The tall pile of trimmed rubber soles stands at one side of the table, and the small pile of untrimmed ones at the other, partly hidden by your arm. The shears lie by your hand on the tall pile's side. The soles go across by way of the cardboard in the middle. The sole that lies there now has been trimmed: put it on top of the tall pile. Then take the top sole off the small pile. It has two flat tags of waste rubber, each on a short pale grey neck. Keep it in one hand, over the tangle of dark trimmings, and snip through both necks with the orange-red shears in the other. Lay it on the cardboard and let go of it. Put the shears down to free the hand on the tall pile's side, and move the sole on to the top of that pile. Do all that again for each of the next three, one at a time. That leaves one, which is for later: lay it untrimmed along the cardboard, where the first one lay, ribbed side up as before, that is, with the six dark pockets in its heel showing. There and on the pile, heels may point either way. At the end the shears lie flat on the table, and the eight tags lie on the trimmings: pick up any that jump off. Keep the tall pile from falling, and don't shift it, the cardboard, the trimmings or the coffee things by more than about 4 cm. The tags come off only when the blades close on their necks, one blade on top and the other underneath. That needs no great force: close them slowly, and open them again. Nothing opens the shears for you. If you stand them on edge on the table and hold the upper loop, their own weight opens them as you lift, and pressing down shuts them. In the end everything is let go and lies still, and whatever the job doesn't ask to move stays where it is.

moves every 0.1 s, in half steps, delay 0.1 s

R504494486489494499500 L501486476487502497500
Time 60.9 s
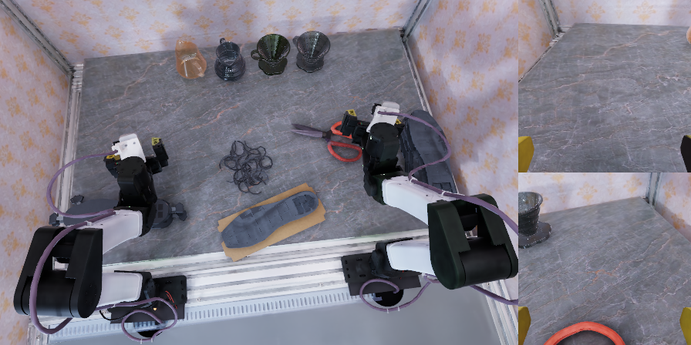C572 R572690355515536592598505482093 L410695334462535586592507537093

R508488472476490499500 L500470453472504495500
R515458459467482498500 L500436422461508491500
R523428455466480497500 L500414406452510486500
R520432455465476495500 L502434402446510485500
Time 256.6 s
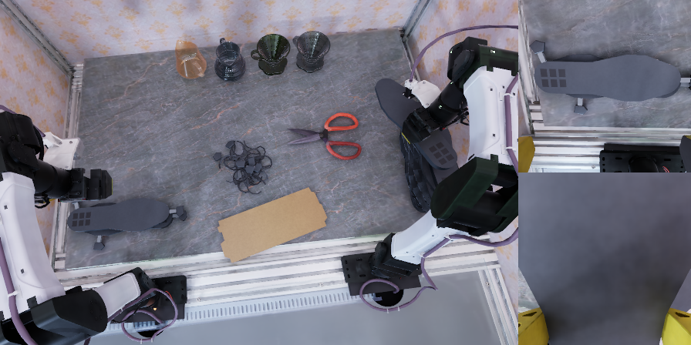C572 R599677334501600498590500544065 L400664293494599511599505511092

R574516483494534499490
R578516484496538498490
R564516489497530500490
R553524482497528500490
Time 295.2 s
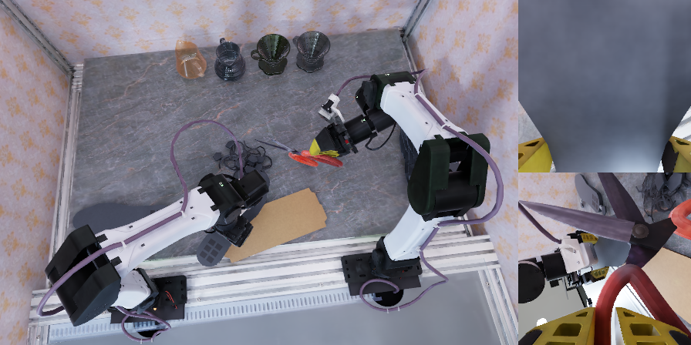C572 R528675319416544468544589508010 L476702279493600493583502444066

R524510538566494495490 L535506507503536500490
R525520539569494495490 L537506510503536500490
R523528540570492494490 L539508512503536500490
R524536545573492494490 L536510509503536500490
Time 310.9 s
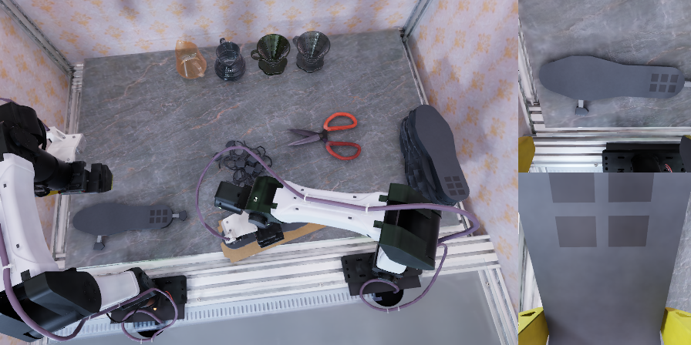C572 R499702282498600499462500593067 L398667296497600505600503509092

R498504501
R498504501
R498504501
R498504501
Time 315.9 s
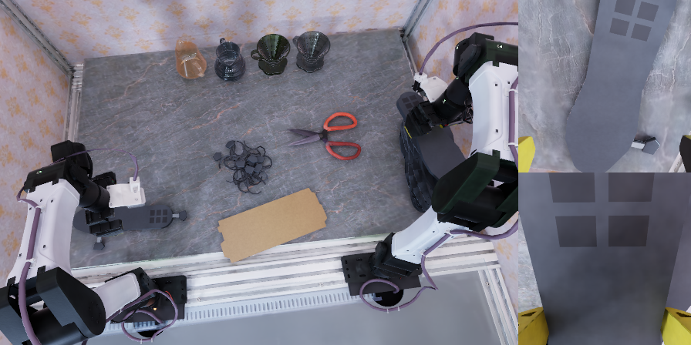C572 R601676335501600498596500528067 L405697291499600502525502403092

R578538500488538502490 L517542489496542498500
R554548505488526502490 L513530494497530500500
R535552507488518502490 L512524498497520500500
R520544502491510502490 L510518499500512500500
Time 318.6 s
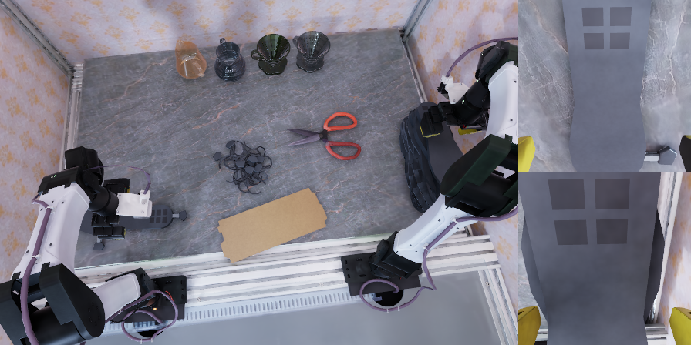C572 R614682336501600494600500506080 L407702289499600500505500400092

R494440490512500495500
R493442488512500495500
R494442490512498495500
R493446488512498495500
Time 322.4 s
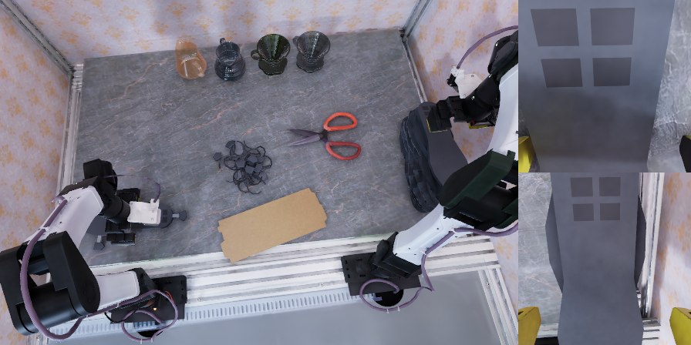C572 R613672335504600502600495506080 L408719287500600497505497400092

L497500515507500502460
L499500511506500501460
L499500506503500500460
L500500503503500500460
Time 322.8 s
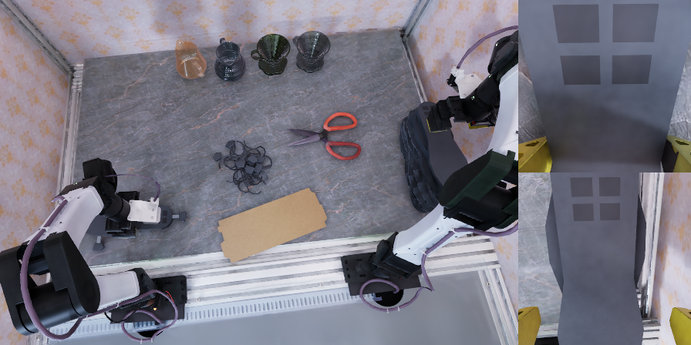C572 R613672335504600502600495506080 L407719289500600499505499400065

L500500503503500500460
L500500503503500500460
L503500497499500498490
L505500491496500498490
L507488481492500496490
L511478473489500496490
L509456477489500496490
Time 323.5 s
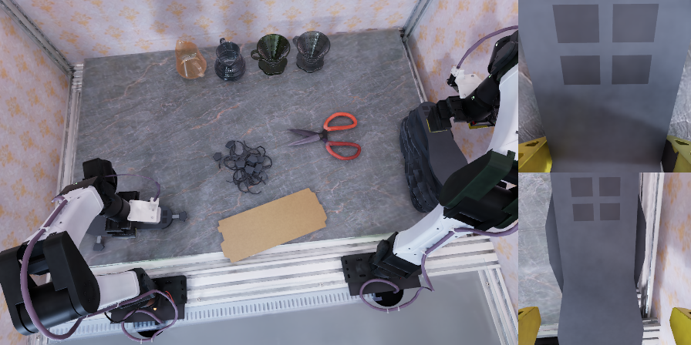C572 R613672335504600502600495506080 L407719288500600499505499400065

L507434484493500498490
L500420503500500500490
L494418515507500502490
L497442505
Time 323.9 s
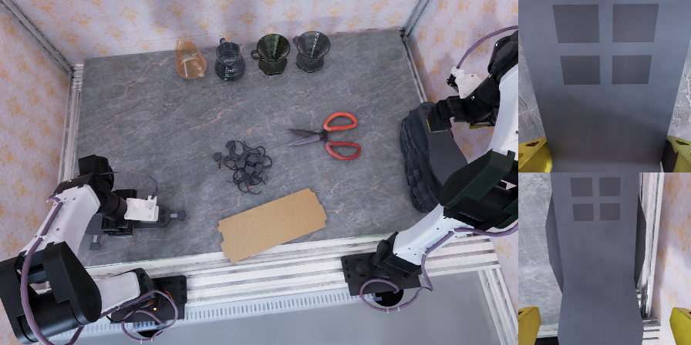C572 R613672335504600502600495506080 L407712289499600499504499400065

L502462493
L504474486
L504476489
L504476492
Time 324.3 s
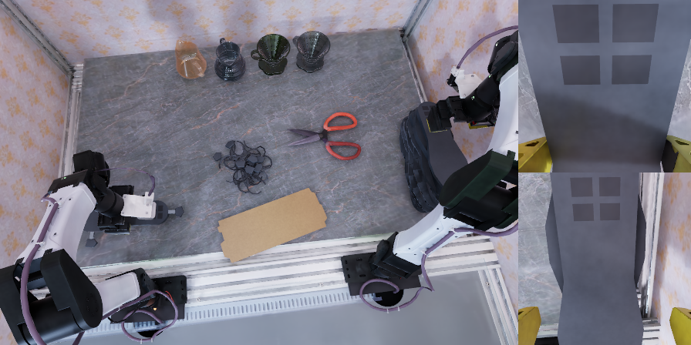C572 R613672335504600502600495506080 L407709290499600500504500400065

L502476493
L502480493
L502486493
L502494493
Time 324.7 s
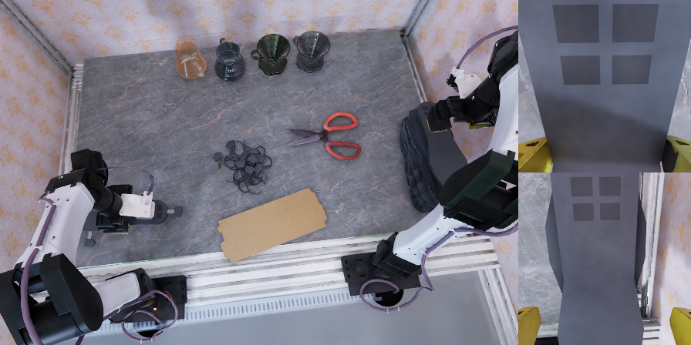C572 R613672335504600502600496506080 L407707290499600500504500400065

L502498496
hold
hold
L498500504
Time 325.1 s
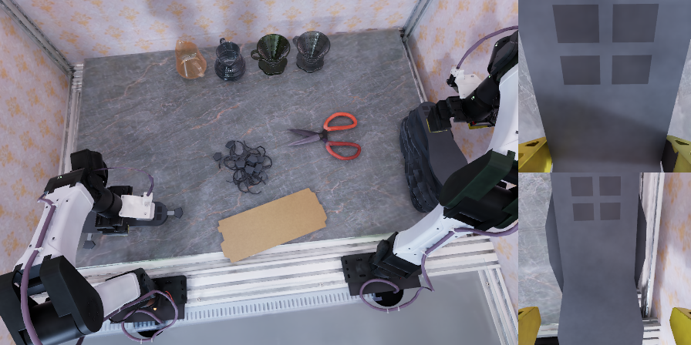C572 R613672335504600502600496506080 L407706289500600499504499400065

L498500504
hold
L528500503501496502490
L558502501501494502490
L582502499501490502490
L587506492498482501490
L587512485494476499490
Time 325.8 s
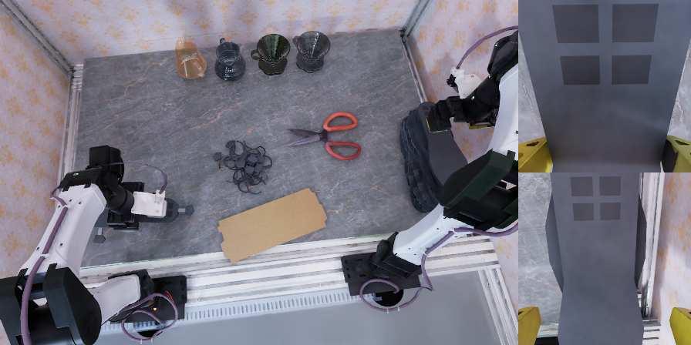C572 R613672335504600502600496506080 L417705292499600503501503400065

L560516481493478501490
L559516480493476501490
L564516480493476501490
L581516482493478501490
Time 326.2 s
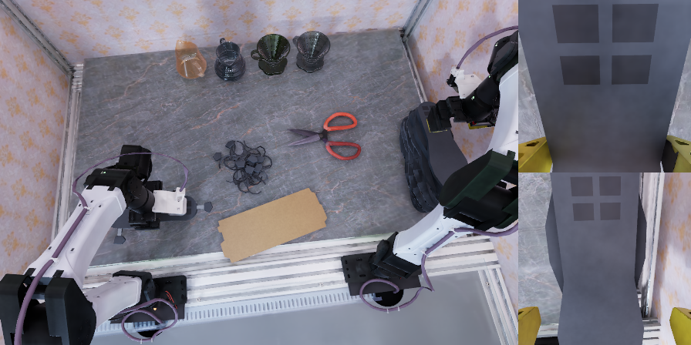C572 R613672335504600502600496506080 L429704292499600503506503400065

L560516484493480501490
L558516488494476502490
L566512495494476502490
L584510498494478502490
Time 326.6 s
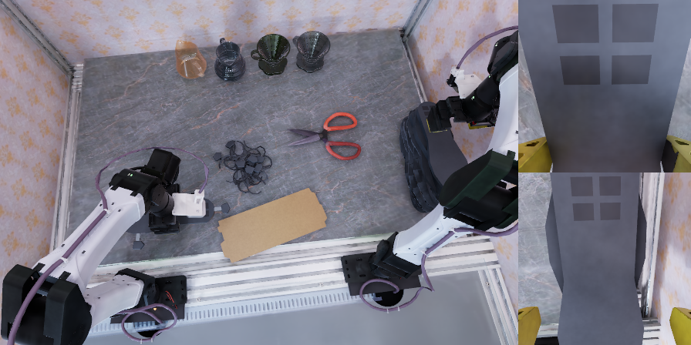C572 R613672335504600502600496506080 L441705289499600501510501400065

L562508503497480503490
L561510501497478503490
L567512499497478503490
L585512499495480504490
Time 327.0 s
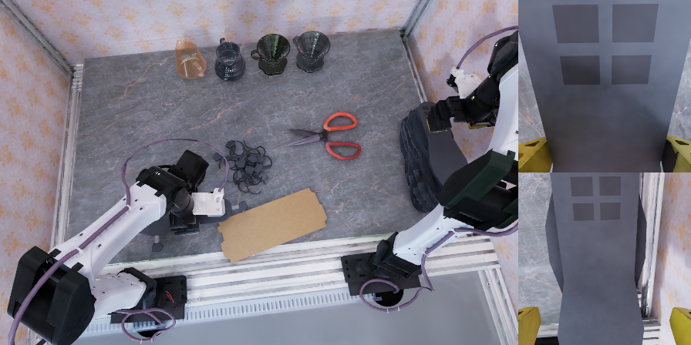C572 R613672335504600502600496506080 L452705289499600500514501401065

L562512500497482503490
L560512500497480503490
L566512497495478504490
L584512498497480505490
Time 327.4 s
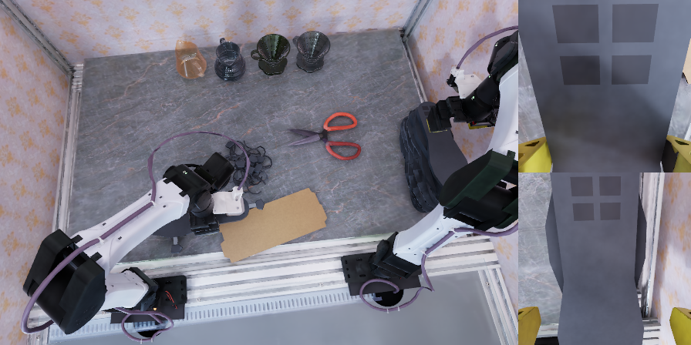C572 R613672335504600502600496506080 L464705289499600500519500402065

L563514497497484505490
L556514495495482507490
L560514494495480507490
L579514494495482507490
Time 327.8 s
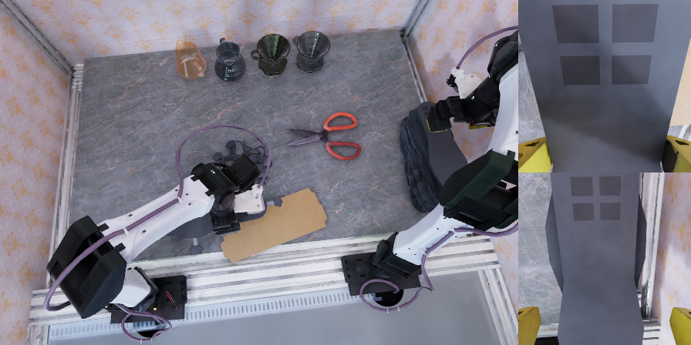C572 R613672335504600502600496506080 L476704290498600500524500403065

L559516493495486507490
L555516494495484507490
L557518494495482507490
L577518496495484507490
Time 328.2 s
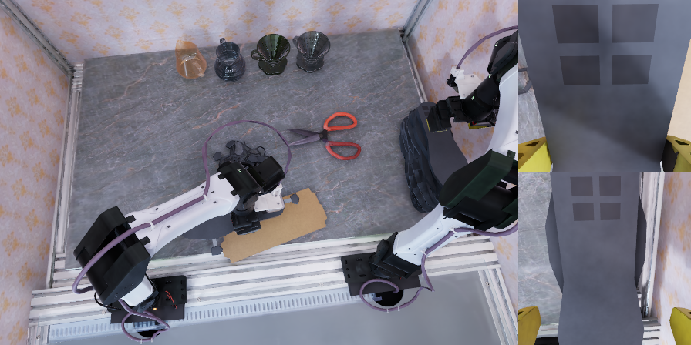C572 R613672335504600502600496506080 L487704290498600500528500404065

L563520494497486505490
L560522494495486504490
L561524496495484504490
L578524500497484503490
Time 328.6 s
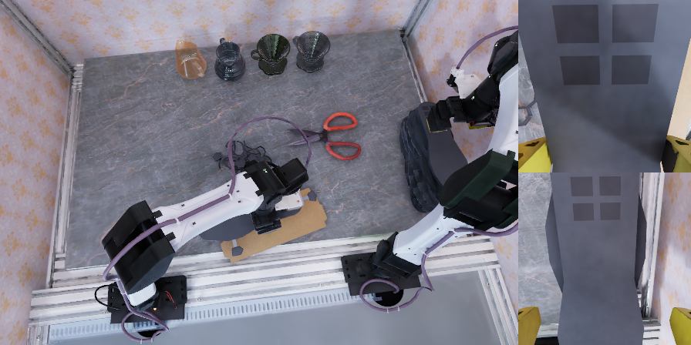C572 R613672335504600502600496506080 L499704290498600500532501405065

L564526496497488503490
L553542495497488503490
L546554496497488503490
L530568496495490504490
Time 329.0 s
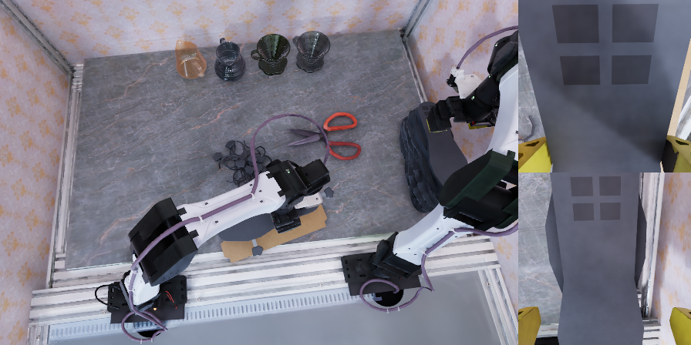C572 R613672335504600502600496506080 L510705291500600501536501407065

L515574493494492505490
L505566493495494504490
L502560493497496503490
L499554493497496503490
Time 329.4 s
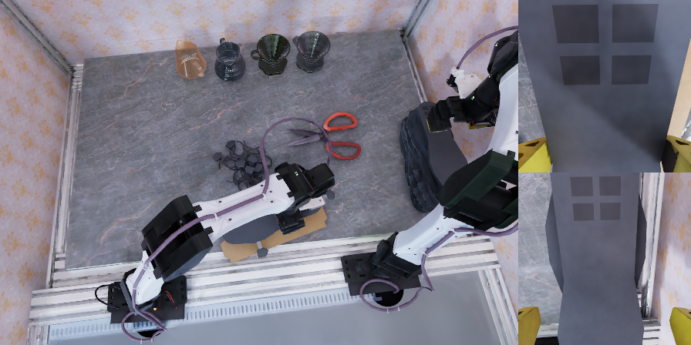C572 R613672335504600502600496506080 L512710291498600500538501407065

L502550493
L503544495
L503544495
L502544493
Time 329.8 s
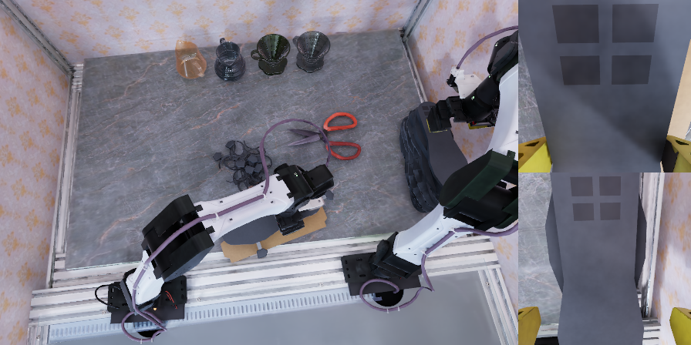C572 R613672335504600502600496506080 L512711291498600500538501407065

L502544493
L502536493497498503519
L505520496497498500519
L504504499499500498517
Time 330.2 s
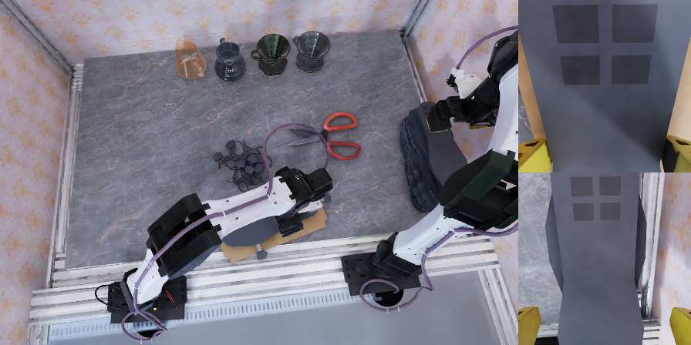C572 R613672335504600502600496506080 L511716290496600498539500408074

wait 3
L491494495498500504500
L482488491496500508500
L477470488493500511500
L472452485492500512500
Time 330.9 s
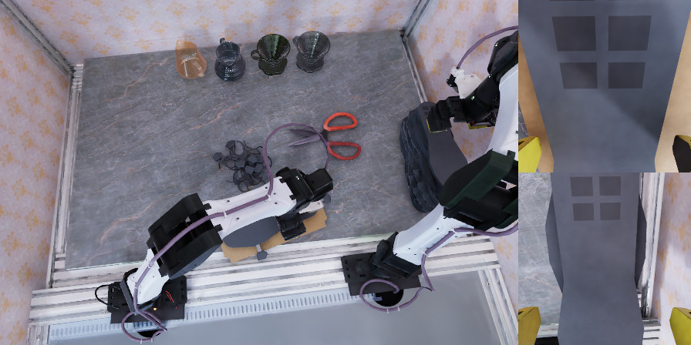C572 R613672335504600502600496506080 L512717290496600498539500408083

L481426490495500509500
L493404498500500503500
L504398505502500496500
L507400505505500493500
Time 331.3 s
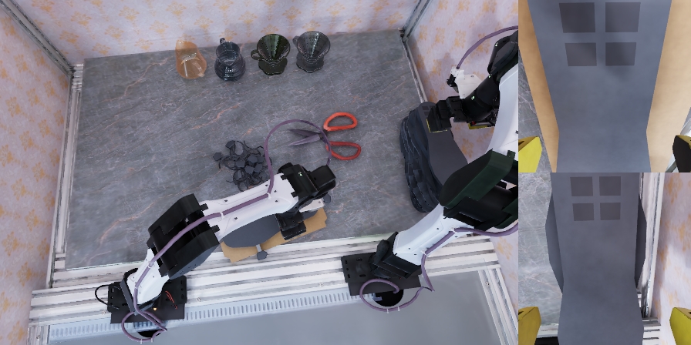C572 R613672335504600502600496506080 L512711290494600496539499408083

L500420500
L493436498
L489448496
L491452495
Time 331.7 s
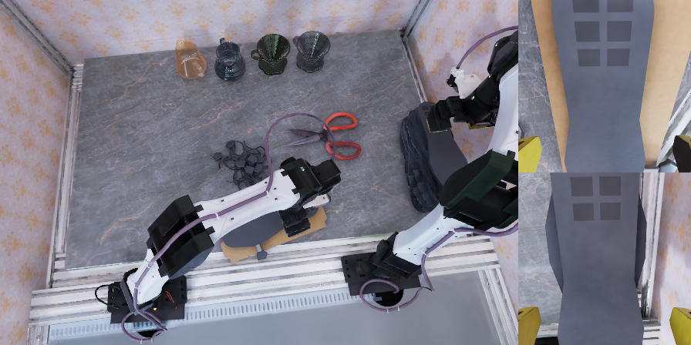C572 R613672335504600502600496506080 L513706290495600497539499408083

L493452498
L493452498
L496456498
L497468500
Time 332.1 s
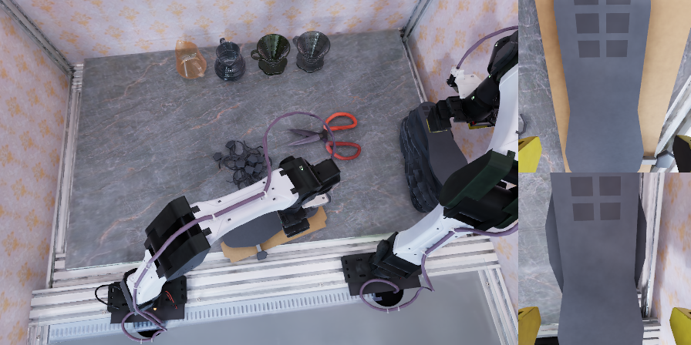C572 R613672335504600502600496506080 L512702290496600497539499408083

L497488500
L497504500
L497508500
L500508500
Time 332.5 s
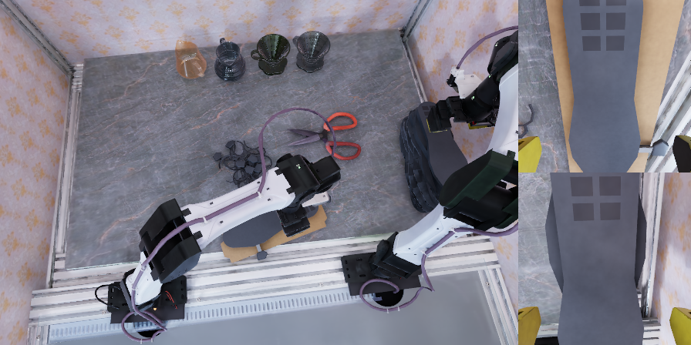C572 R613672335504600502600496506080 L512698290497600498539499408083

L500508500
L500508500
L500508503
L500508503
L500508503
L500508503
L500508503
L484508521502508499461
L469510541503516497461
L449510558503524497478
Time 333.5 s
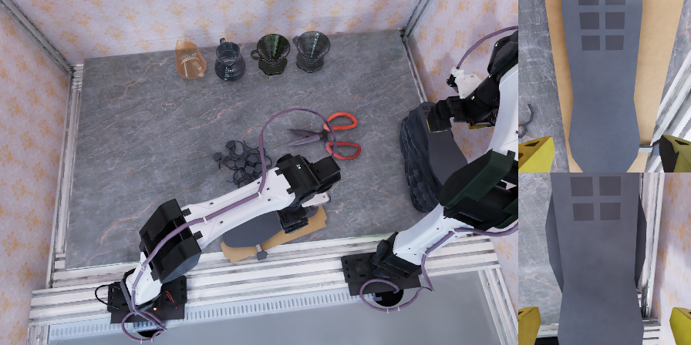C572 R613672335504600502600496506080 L511699290496600498538499408055

L438504575505528496500
L439492577506532492500
L442484574508536491500
L442482571509540489500
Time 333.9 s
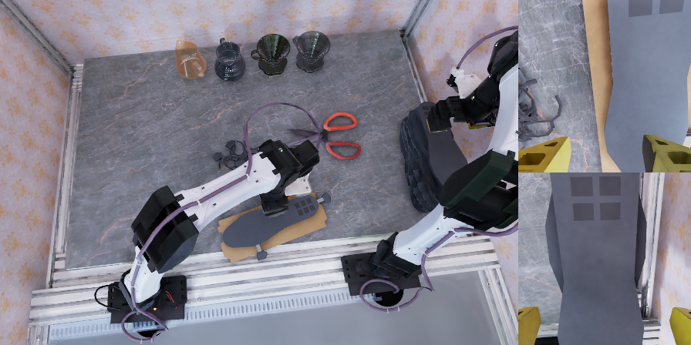C572 R613672335504600502600496506080 L501703299493600495530497405044

L442484571508540491500
L438486572509540492500
L437488574509542492500
L435488569508540494500
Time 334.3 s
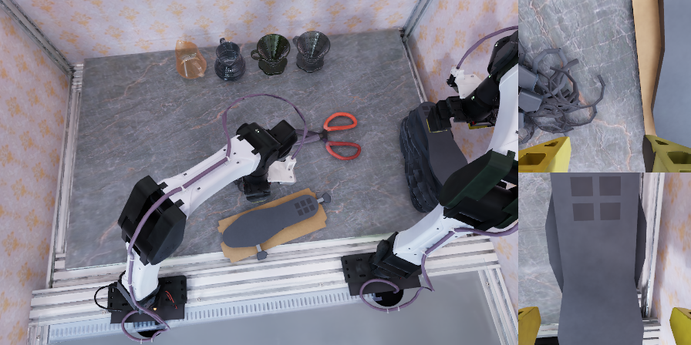C572 R613672335504600502600496506080 L492703308495600495516496401044

L435488572508542494500
L435488572509542492500
L437488571509540492500
L440490571510540494500
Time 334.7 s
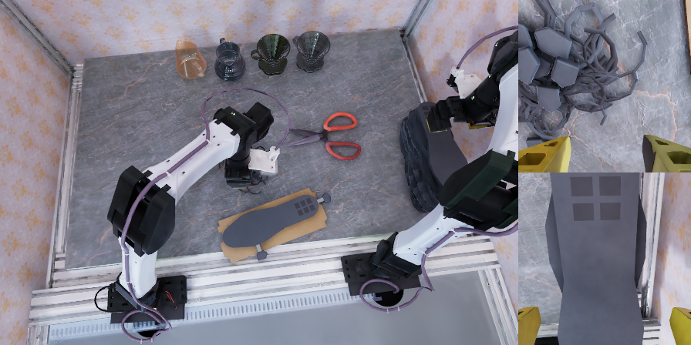C572 R613672335504600502600496506080 L481703318496600495501495400044

L447490568509538495500
L456490566509536495500
L463494559509530495500
L471504543504524499500
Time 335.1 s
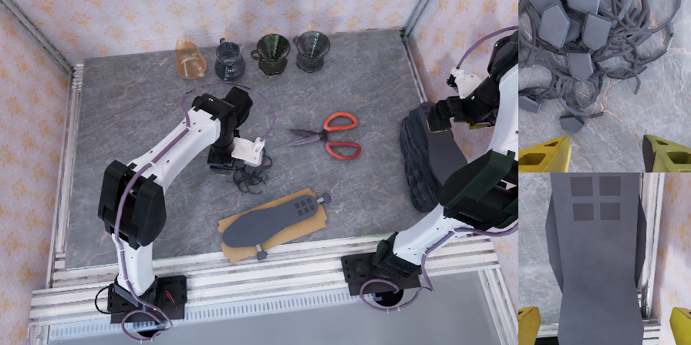C572 R613672335504600502600496506080 L473701326499600498487498401044

L473512533503520500500
L477512532503518500500
L477508532503516500500
L478508534503514500500
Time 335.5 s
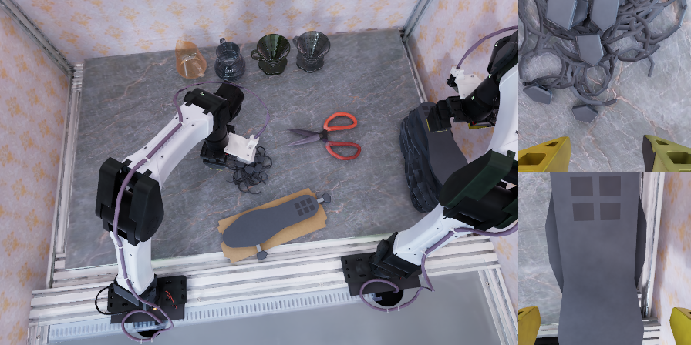C572 R613672335504600502600496506080 L469701329499600499479498402044

L480508532503512500500
L479510528501512502500
L478510526501512502500
L480508522501510502500
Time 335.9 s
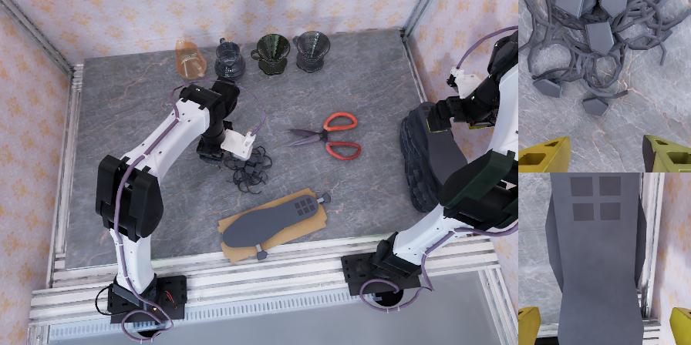C572 R613672335504600502600496506080 L468701332500600500475500403044

L483508517501508502500
L487508516
L490508513
L490508513
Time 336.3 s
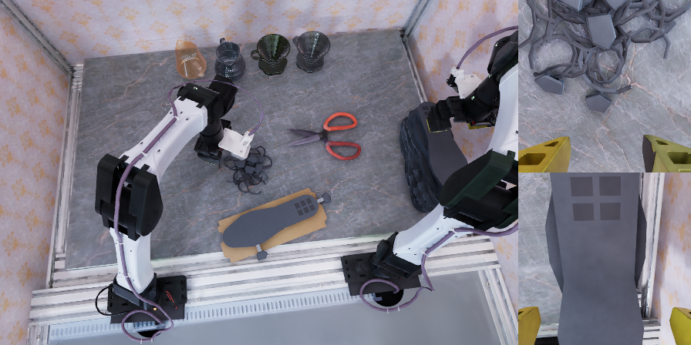C572 R613672335504600502600496506080 L467701333500600500473500404044

L489508515
L489506512
L492504509
L499502506
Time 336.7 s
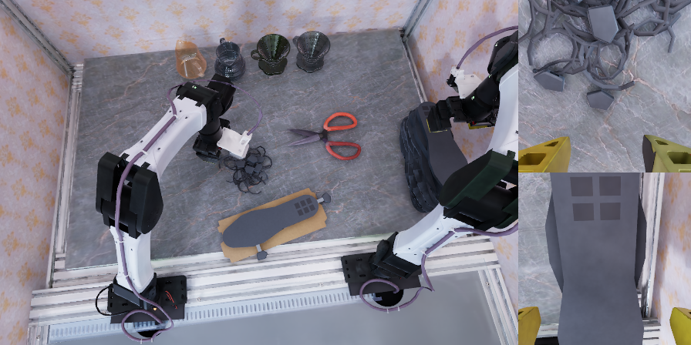C572 R613672335504600502600496506080 L465702334499600499472499404044

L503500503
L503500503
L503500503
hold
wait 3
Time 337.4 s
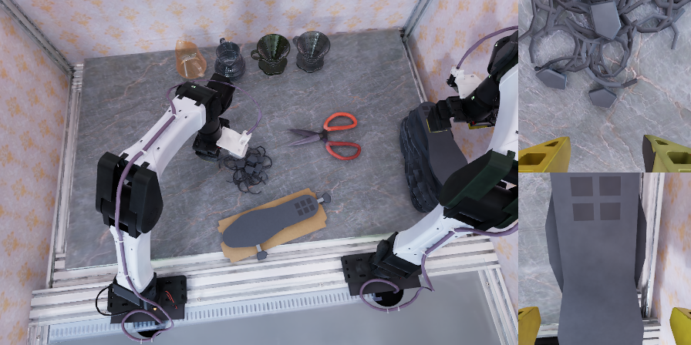C572 R613672335504600502600496506080 L465702335499600500471500404044

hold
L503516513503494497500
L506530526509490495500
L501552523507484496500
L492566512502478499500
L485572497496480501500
